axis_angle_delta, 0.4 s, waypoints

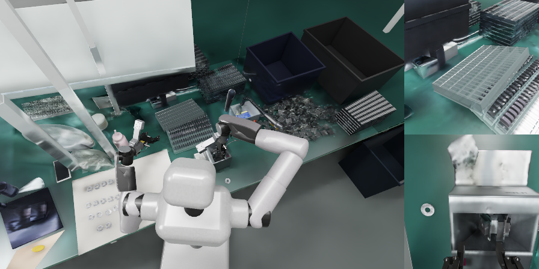R 383 -100 168, -2 0 -100, 90 44 -1, 41. L 469 304 152, 79 -25 -56, -29 -96 2, 70. Camera -176 -31 1298, 51 3 -86, 8 -100 1

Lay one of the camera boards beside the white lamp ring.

right position: 1.5 0.5 -0.1; rotation: -0.01 -1.00 0.01 1.0; gripper: 4.1
